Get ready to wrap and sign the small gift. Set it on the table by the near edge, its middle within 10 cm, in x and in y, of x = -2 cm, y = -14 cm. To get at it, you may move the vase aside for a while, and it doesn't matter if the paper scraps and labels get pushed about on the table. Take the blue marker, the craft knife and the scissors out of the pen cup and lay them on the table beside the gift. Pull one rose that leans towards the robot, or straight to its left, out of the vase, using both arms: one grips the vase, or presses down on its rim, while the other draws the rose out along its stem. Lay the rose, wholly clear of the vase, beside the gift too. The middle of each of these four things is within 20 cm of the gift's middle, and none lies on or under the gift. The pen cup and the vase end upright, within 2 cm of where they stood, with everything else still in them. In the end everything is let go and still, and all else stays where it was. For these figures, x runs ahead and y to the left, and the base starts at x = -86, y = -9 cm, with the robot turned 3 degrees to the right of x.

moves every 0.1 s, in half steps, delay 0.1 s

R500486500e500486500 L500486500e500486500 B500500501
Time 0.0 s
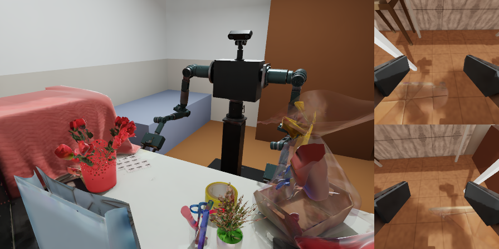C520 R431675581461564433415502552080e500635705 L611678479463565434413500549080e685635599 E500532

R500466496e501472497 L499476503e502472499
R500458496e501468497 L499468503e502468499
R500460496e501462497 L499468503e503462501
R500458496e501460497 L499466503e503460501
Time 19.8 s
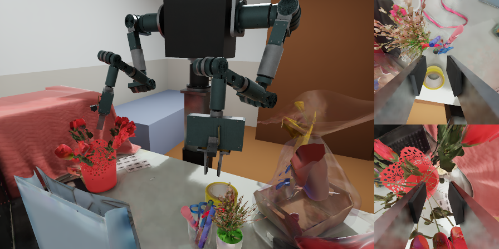C520 R408585473471594483468507594031e448552561 L520584388496599487404499527029e576547454 E500558

R486564492e441514518
R483552491
R486544492
R487542494e470504508
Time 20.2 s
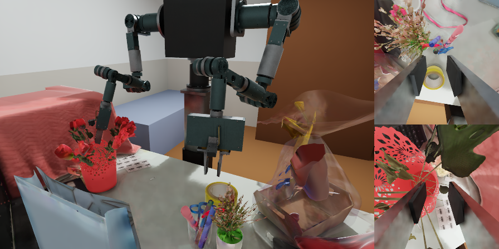C520 R404599471471594484467506594031e441554564 L520584388496599487404499527029e576547454 E500558

R487542494e466504509
R486532496
R492524498
R495512499
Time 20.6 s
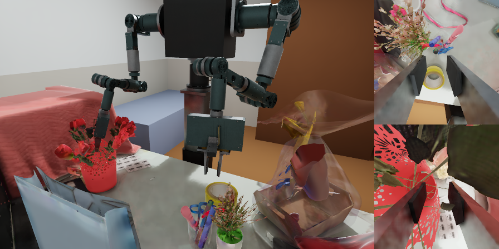C520 R402607470471594484467506594031e437554565 L520584388496599487404499527029e576547454 E500558

hold
hold
hold
R500498500500500500469
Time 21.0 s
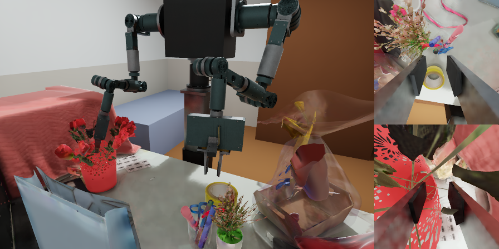C520 R402608470471594484467506594031e436554565 L520584388496599487404499527029e576547454 E500558

R500498500500500500469
R500500500500500500491
hold
hold
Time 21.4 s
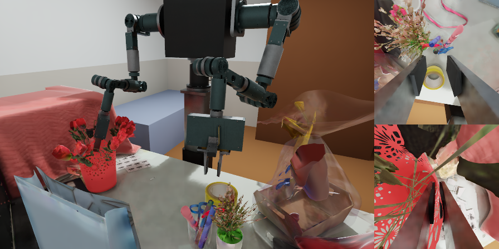C520 R402607469472594483466507594005e436554565 L520584388496599487404499527029e576547454 E500558

hold
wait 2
R500488500
R502476499
R519482489
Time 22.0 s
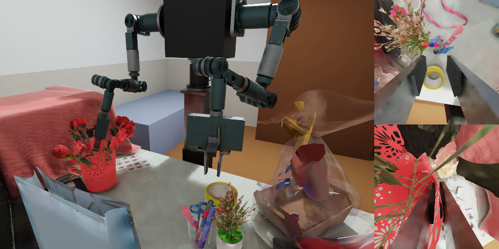C520 R402607470471594484467506594005e436554564 L520584388496599487404499527029e576547454 E500558

R533490478e496494486
R557496467e502490476
R573496455
R581498452
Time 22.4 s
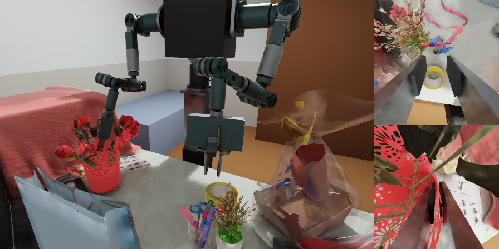C520 R410605465471594485468505594005e437552560 L520584388496599487404499527029e576547454 E500558

R584496450
R586496449e506474455
R584496450e496472454
R576496451
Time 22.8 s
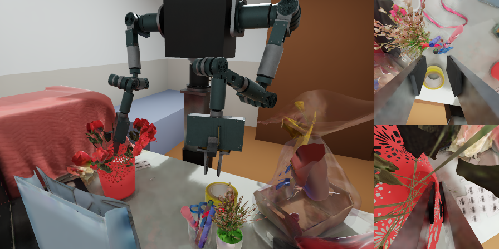C520 R428605455471594485468505595005e443547550 L520584388496599487404499527029e576547454 E500558

R573496455
R562498463e502470460
R550496471e488474463
R527500479
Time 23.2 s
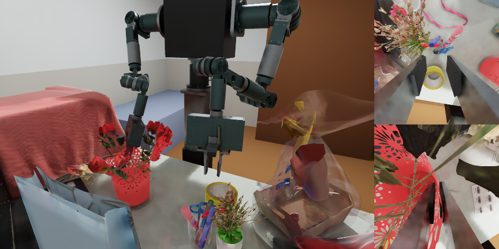C520 R443605446471595484467506594005e445541541 L520584388496599487404499527029e576547454 E500558

R517508490
R510512497e479496492
R502512499e468498493
R496504498498498501526
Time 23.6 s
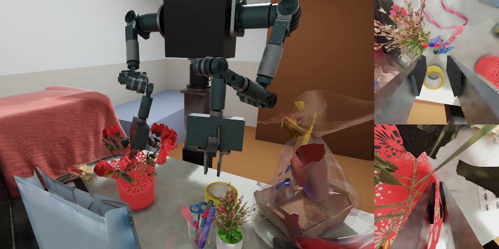C520 R447607444472595484467506594005e443538537 L520584388496599487404499527029e576547454 E500558

R499500498498500501526
R500500500500500500511
hold
hold
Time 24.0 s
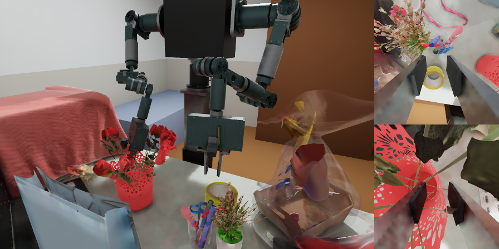C520 R445607443471594483467507594030e441538537 L520584388496599487404499527029e576547454 E500558

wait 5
R504484502
R509470507
R517442509
R524420514e481492491
R530408515e476488484
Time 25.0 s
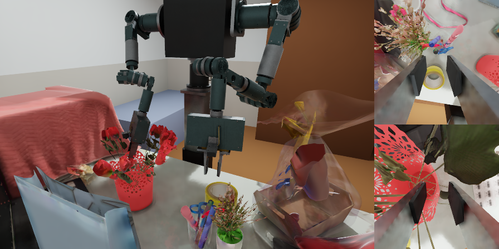C520 R448598446471594484467506594030e441538537 L520584388496599487404499527029e576547454 E500558

R529398513
R525402518
R525410518
R505430527499498503500e469488486
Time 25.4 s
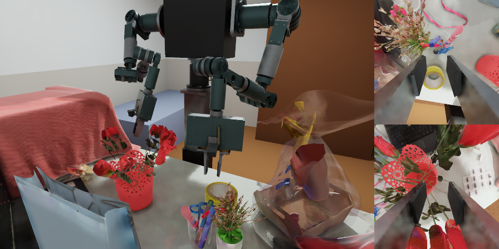C520 R454578450471594484468506594030e439536535 L520584388496599487404499527029e576547454 E500558

R485450537499496505500e447498496
R453474551498492508506
R435498564500492507506
R419512575501492509506
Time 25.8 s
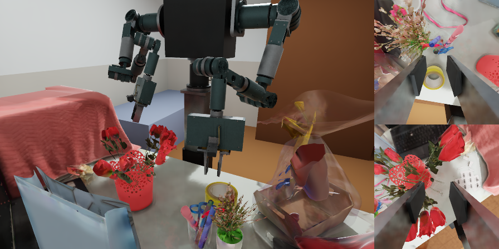C520 R449568459468593482463506593035e429537536 L520584388496599487404499526029e576547454 E500558

R415516580500490512500
R411520582500490512506
R413520581502492511505
R416536575499492514506
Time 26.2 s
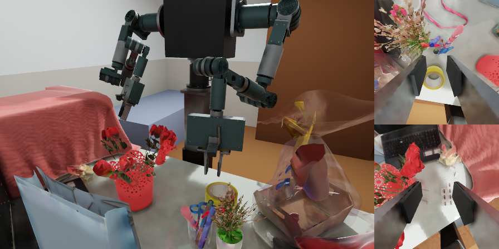C520 R431571475463590479456503590044e412544551 L520584388496599487404499526029e576547455 E500558

R419552568498490517505
R434578553497490523511
R448594533495490526510
R464606521496490525511e477502555
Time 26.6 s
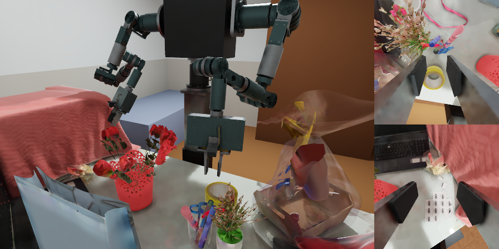C520 R416584487452583473449499586058e399547569 L520584388496599487404499526029e576547454 E500558

R479614508496490525509e499508538
R482606501494492525509
R488602503494494522507
R490580503497494518506
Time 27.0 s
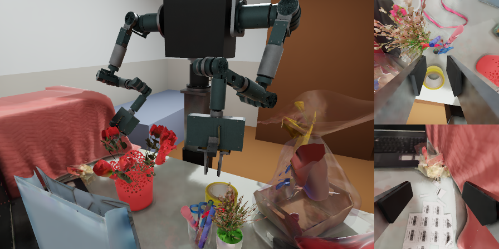C520 R410607488439571465444493583073e399549577 L520584388496599487404499526029e576547454 E500558

R493562504498496513500
R494542501498498508500
R498526501499498505500
R500512500
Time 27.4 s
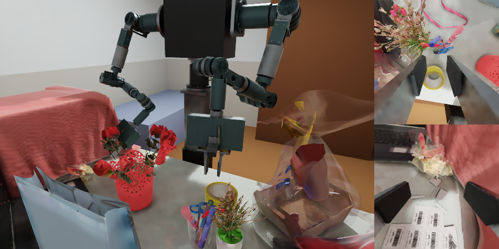C520 R408619488434564462443489581078e403551578 L520584388496599487404499526029e576547454 E500558

Re509504507
Re507502508
hold
hold
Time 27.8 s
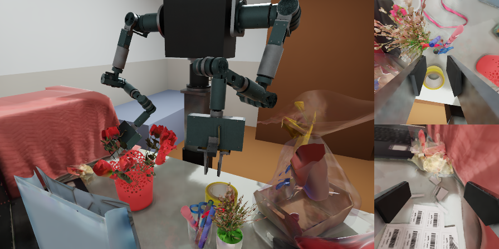C520 R409621488433564462442488581078e404551579 L520584388496599487404499526029e576547454 E500558

hold
R489500490503494498500
R479498480507490496500
R463494468510486497500
R456494461513482495500
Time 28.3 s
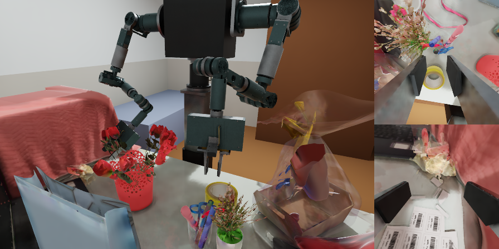C520 R406621485437567460437487577078e400550578 L520584388496599487404499526029e576547454 E500558

R452496461513484495500
R455500464510486494500
R461512469505492497500
R463524477
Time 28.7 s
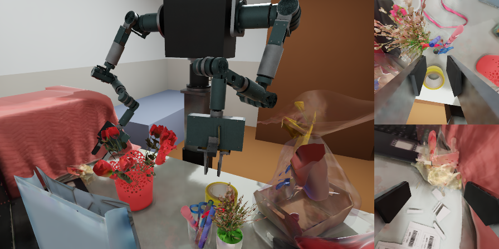C520 R398621477445573459428484568078e392545575 L520584388496599487404499526029e576547454 E500558

R473532481e511504496
R474532480e515506494
R475534482
R473534481
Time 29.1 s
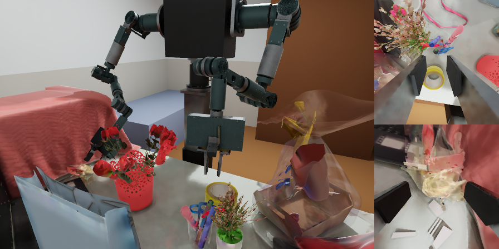C520 R391629473446573460428484567078e393545573 L520584388496599487404499526029e576547454 E500558

R480524486
R487516489
R492510495
hold
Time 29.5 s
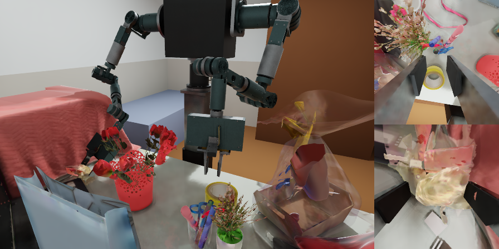C520 R388633470445573460428483567078e394546571 L520584388496599487404499526029e576547454 E500558

hold
hold
R500498500500500500495
R500498500500500500495
R500500500500500500490
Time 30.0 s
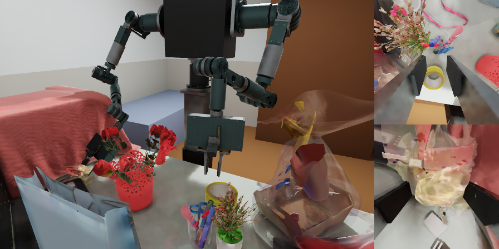C520 R387634470445573460428483567075e395546571 L520584388496599487404499526029e576547454 E500558

R500500500500500500490
R500498500500500500490
R500498500500500500490
R500500500500500500495
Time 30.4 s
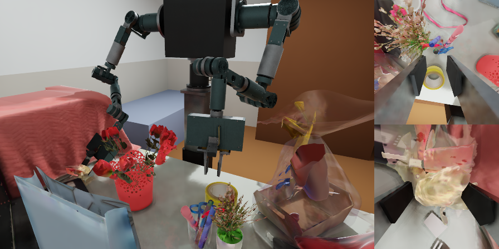C520 R387634470445573460428483567069e395546571 L520584388496599487404499526029e576547454 E500558

R500500500500500500495
R509484499500500500495
R517472502500500500505
R517472502
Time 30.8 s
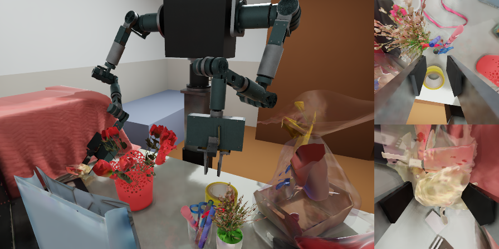C520 R389632470445573460428483568069e394546571 L520584388496599487404499526029e576547454 E500558

R514474501
R509484499
R502496499
hold
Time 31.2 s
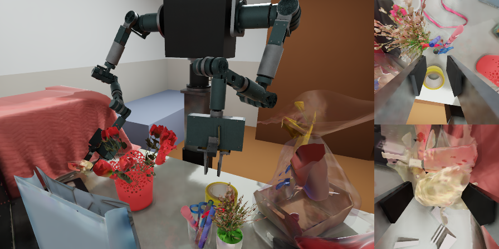C520 R391627470445573460428484568069e394545571 L520584388496599487404499526029e576547454 E500558

hold
R515498505500496500500
R531496510
R555492523500492500500
R575490533500486500500
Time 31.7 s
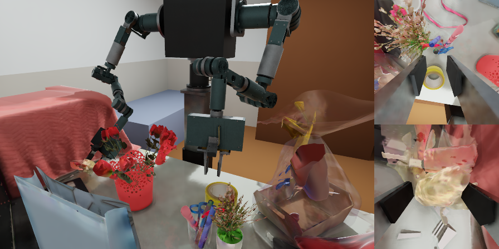C520 R395627472446573458426483566069e394546573 L520584388496599487404499526029e576547454 E500558

R586494544500480500500
R593498552500474500500
R597498554502468499500
R597498554502464499500e502506550
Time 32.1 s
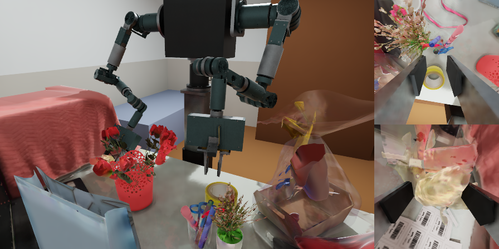C520 R415625481454573450416484552069e395547580 L520584388496599487404499526029e576547454 E500558

R597500547500456500500e494502550
R601502542500450500500
R603502537502444499500
R604500531502440499500
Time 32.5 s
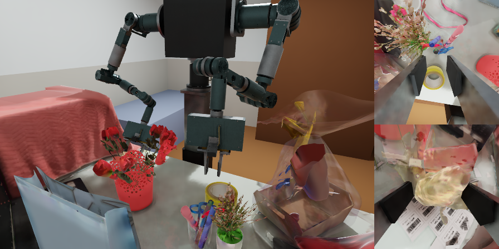C520 R437625490475574437403484519069e392547587 L520584388496599487404499526029e576547454 E500558

R600500513500444500500
R599502500498448501500
R598504484500456500500e514504469
R594506470500464500500e528510460
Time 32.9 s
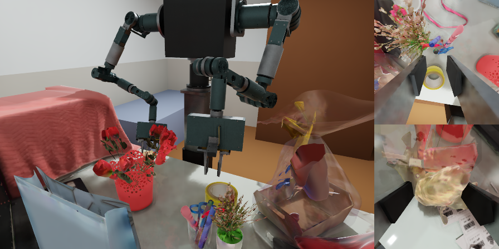C520 R460626492503574433404484478069e388544584 L520584388496599487404499526029e576547454 E500558

R582504466500472500500
R575502463500476500500
R555506472500482500500
R537510480498488501500
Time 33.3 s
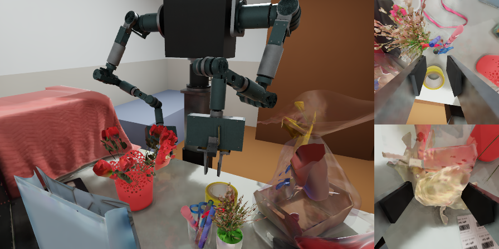C520 R476627485517574435410484458069e394546574 L520584388496599487404499526029e576547454 E500558

R520516491500494500500
R508522498
R502524499e513508511
R502522499e514508512
